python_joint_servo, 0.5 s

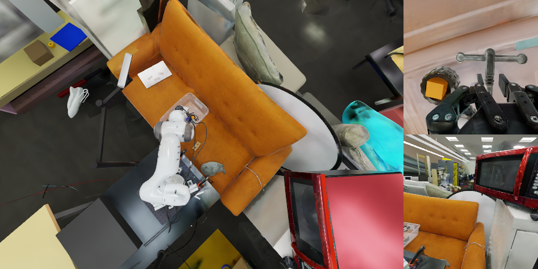R joints 42 79 1 -92 -20 167 -19, 378 373 24, -1 -8 -100, -98 18 -1, 30. Camera 242 -9 1575, 11 12 -99, 75 -67 0
arm.servo_j([0.732, 1.379, 0.022, -1.608, -0.342, 2.912, -0.329])
arm.gripper.move(0.030)

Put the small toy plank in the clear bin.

arm.servo_j([0.698, 1.037, 0.052, -1.898, -0.253, 2.808, -0.226])
arm.gripper.move(0.064)
